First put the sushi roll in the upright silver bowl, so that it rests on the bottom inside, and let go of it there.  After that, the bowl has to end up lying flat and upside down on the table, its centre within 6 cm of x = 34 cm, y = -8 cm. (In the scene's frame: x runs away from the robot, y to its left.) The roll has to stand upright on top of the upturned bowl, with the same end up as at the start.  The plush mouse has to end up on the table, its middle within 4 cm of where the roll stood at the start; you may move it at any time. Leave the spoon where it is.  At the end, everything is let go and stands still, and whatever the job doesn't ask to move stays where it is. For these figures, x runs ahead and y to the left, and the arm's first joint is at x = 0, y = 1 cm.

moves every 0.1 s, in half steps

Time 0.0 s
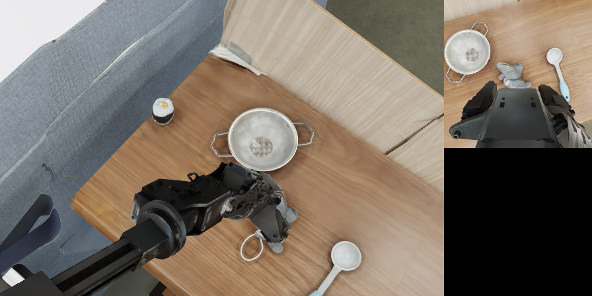C566 R511673307538589525443501582056

R480506522495488503500
R457522548486474509500
R461522541487476509500
R457524548487474509500
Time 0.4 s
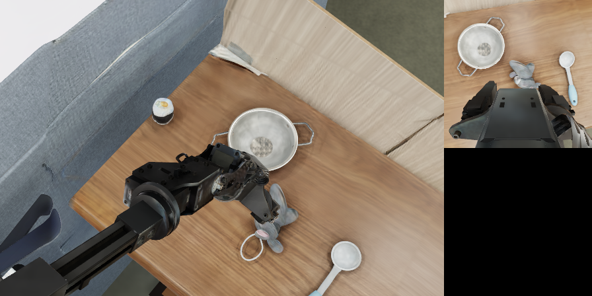C566 R507673312534591525434505575056

R451528551484472511500
R455526548488474511500
R453526549488474511500
R447528552484470511500
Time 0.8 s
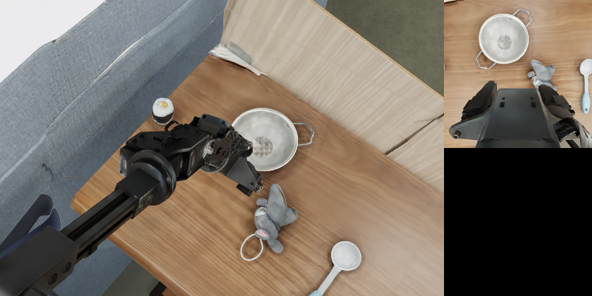C566 R501675321526594522422507563056

R452526545487474509500
R450528545486474509500
R445528552484472511500
R454526546488476511500
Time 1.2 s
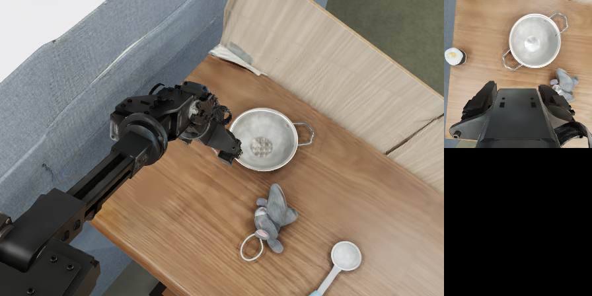C566 R494678330519596518413508548056

R450528545486474511500
R447530550484470511500
R452526545487476509500
R451528541486476509500
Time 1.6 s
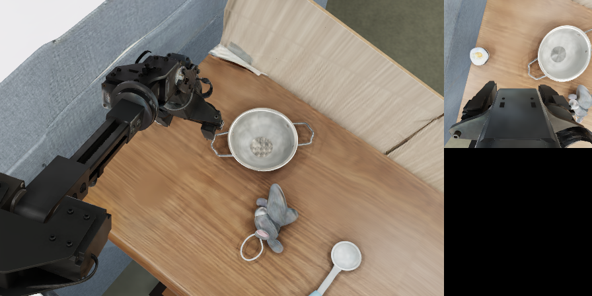C566 R487680339512598513406507533056

R451526541486476509500
R454528542487478509500
R462526526489482508500
R469526519491486508500
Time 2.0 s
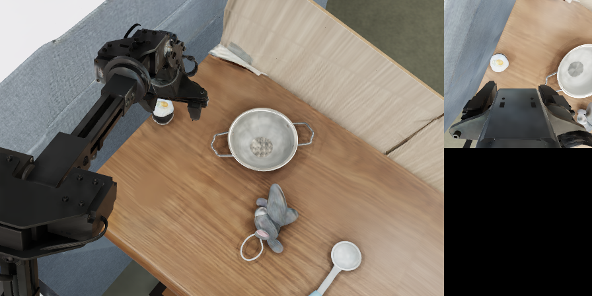C566 R482682346508599509402506521056

R473528516491486506500
R472530514491486506500
R474528512491488506500
R475524509491490506500
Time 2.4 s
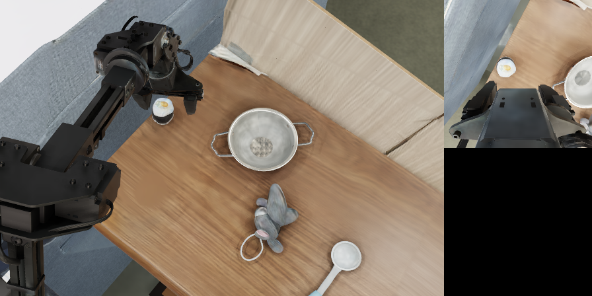C566 R480684348506600506401505514056

R477524509493490506500
R477524509493490506500
R477524509493492506500
R478522504495494505500
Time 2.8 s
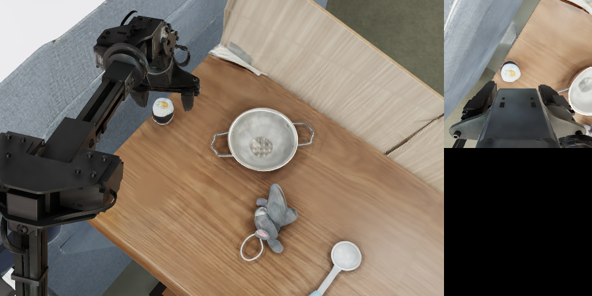C566 R478686350504600504401504510056

R482516502495494505500
R484516499495496505500
R485514499496498503500
R485514499
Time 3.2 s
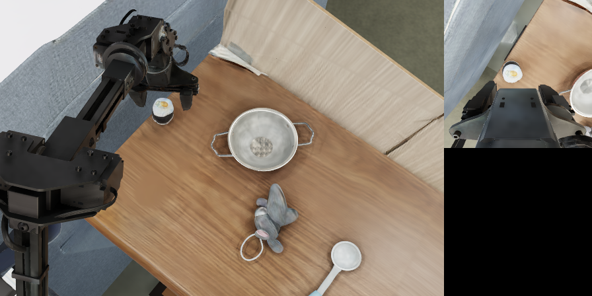C566 R478687351504600503400504509056

R485514499
R489512498
R494506499
R498504500
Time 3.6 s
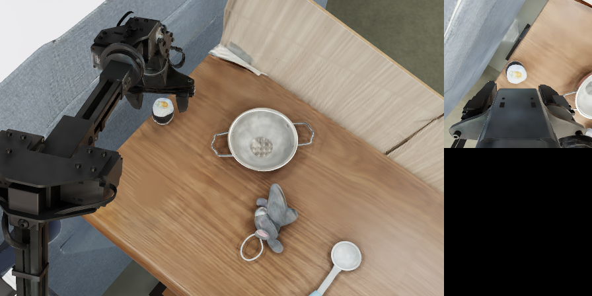C566 R476688351503600502400503508056

hold
hold
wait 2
R498518509
R500538518
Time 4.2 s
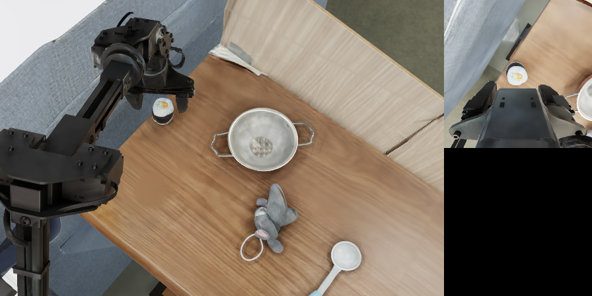C566 R476690351503600501400503508056

R500546512
R501544506
R500532502
R500524500
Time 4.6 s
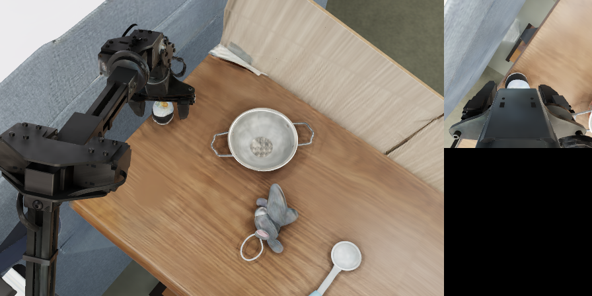C566 R476698353502600501400502507056

R502512500500500500461
R502504500500500500461
R502502502500500500474
R502500502500500500492
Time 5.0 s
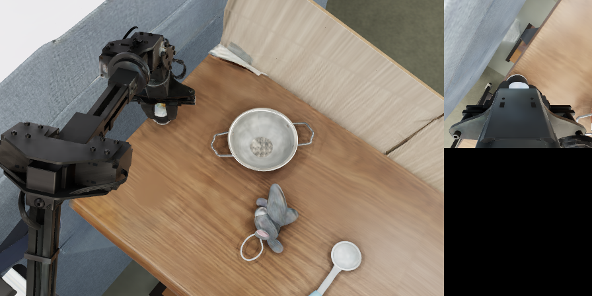C566 R476699353502600501400502507023

R502500502500500500495
R502500500500500500495
R502500500500500500495
R500472500500502500505
R502444500
R534432489502512500500
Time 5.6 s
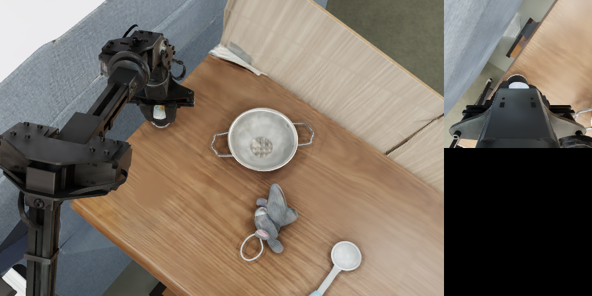C566 R476698351502600497400502507023

R567430480504520499500
R581446475504520499500
R590470471502522500500
R582482471502520500500
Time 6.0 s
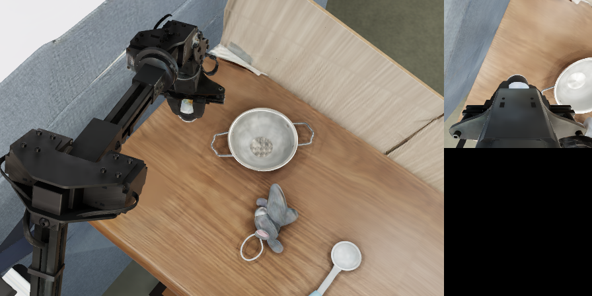C566 R488689348502600499402502519022

R576484470502518500500
R574486471500516500500
R576486470500516500500
R568492474500516500500
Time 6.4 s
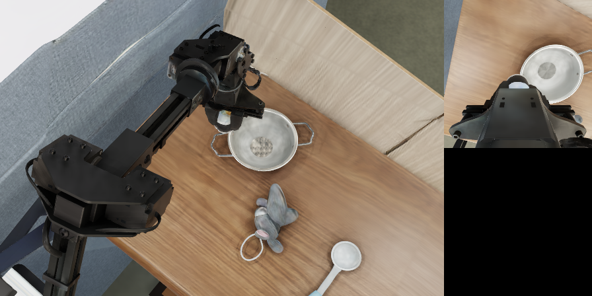C566 R499687343501600499404502527022

R557498478500514500500
R545498482502510498500
R536498484502508500500
R530498488500506500500
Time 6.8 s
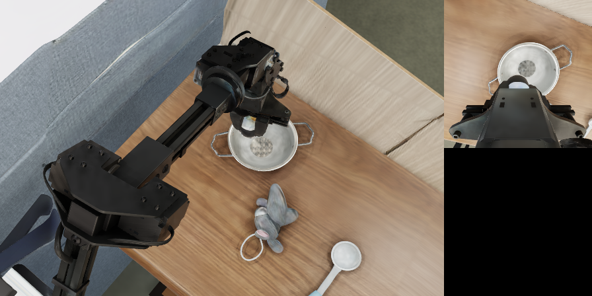C566 R507685340502600500406502534022

R521498492
R513506493
R509512494500504500500
R507514494
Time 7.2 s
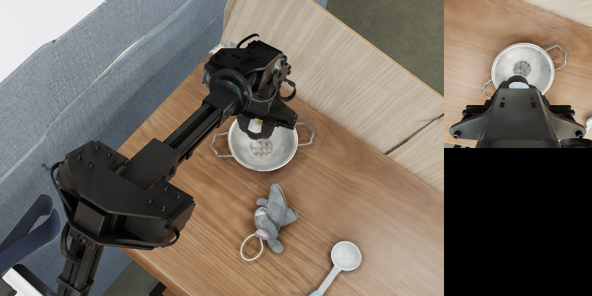C566 R510686340502600501406502535022

R509514496
R509516496500506498500
R509514494
R505506497
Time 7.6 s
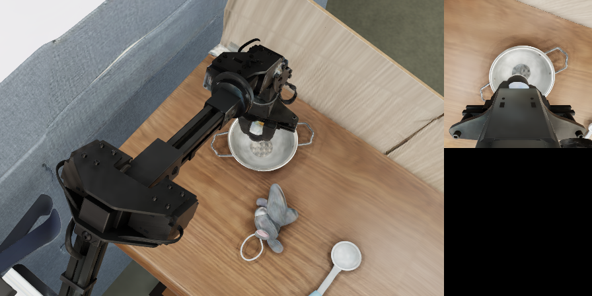C566 R510688340502600501407502536022

R507500496
R507500496
R507500496
R507500496
R505500495
R504500497
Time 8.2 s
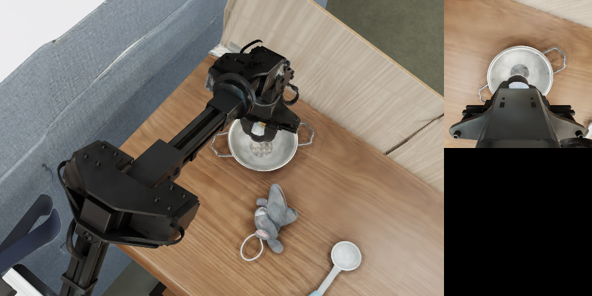C566 R511689340503600501407502537022

hold
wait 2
R502516500
R504528501
R504530499
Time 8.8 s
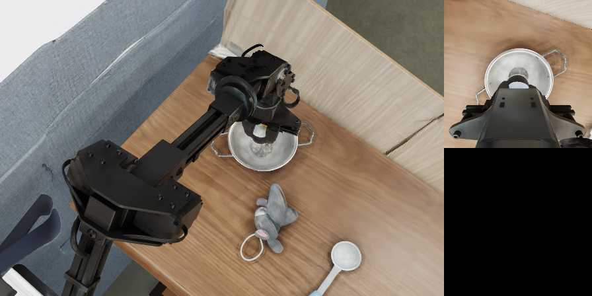C566 R512692340503600502407502538022

R502526498
R502520498
R500518500
R498518498
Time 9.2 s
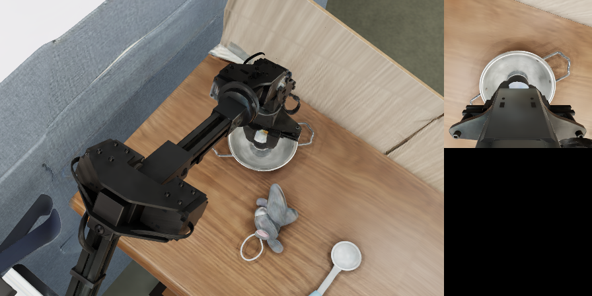C566 R512695340503600502407502538022

R498518498
R498518498
R498512498
R498506498500498502527
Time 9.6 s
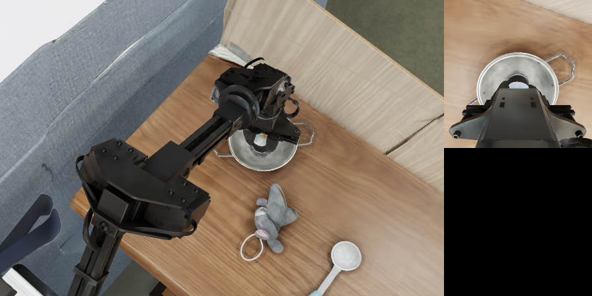C566 R512698340503600502407502538022

R498504498500498502527
R500504498498500500518
hold
hold
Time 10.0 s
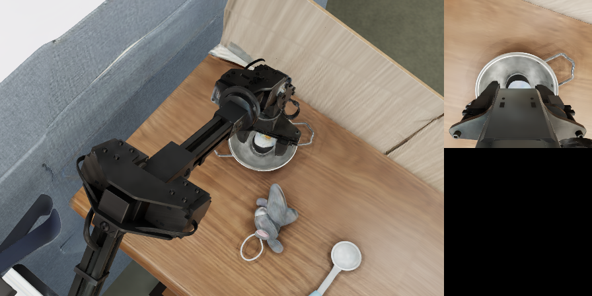C566 R512698340503600502408502538048

hold
hold
R498468492500498500508
R499438484500494500508
R499442457500492500505
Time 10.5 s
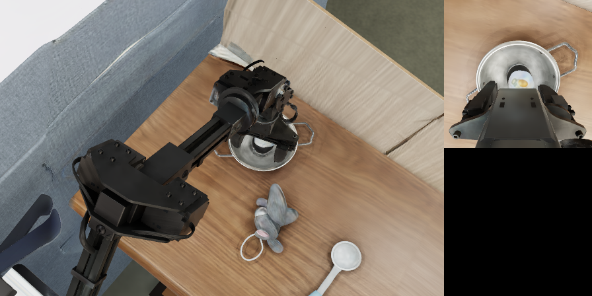C566 R511697338501600498407501536055

R506450442504492497500
R505468434502492500500
R504478430502492500500
R502482432504492497500
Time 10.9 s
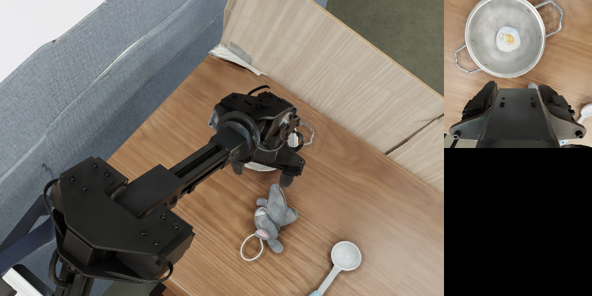C566 R511690323501600499404501529055

R502484438502494498500
R504488458
R503494467502496500500
R502498471504494497500
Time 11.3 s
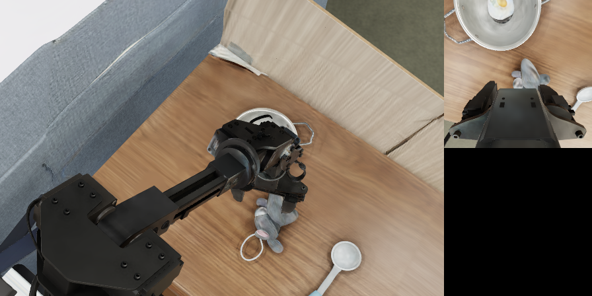C566 R511690315501600499403501526055

R502500471502496498500
R501498477
R503496483502496500500
R503496485
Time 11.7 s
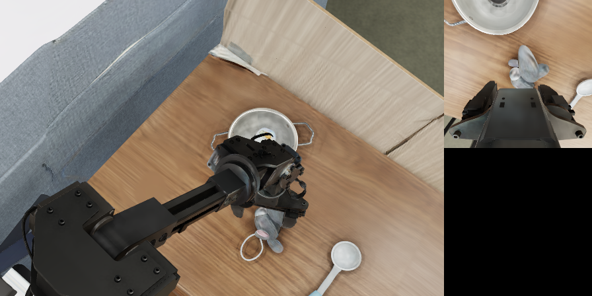C566 R512691310500600499403501523055

R503496485
R501498487502498498500
R501498487
R500496492
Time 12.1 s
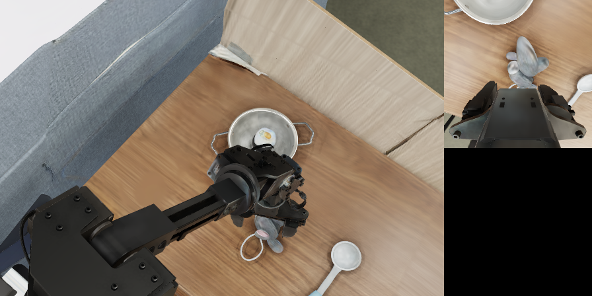C566 R511691308500600499403501522055

R504494497
R502494500
R502494502
R502494502
R502494502
R502494502
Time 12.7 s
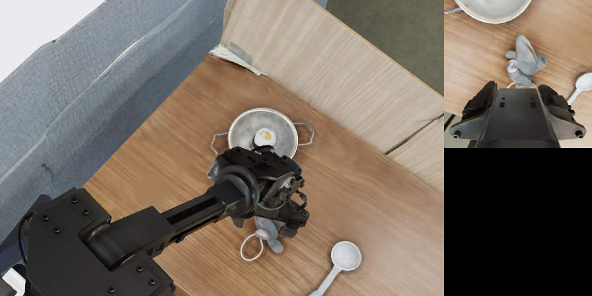C566 R512691307501600499403501522055

hold
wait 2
R502522500
R504542501
R500550500
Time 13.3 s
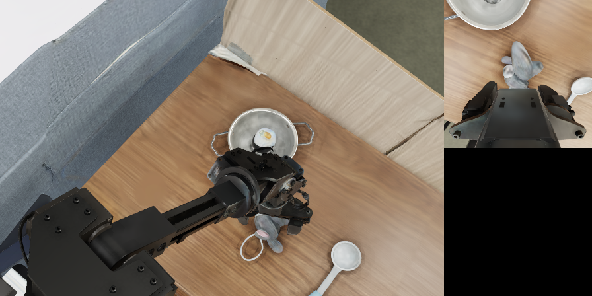C566 R513693309504600503403504522055

R497550496
R495542495
R495532497
R497520496498498502494
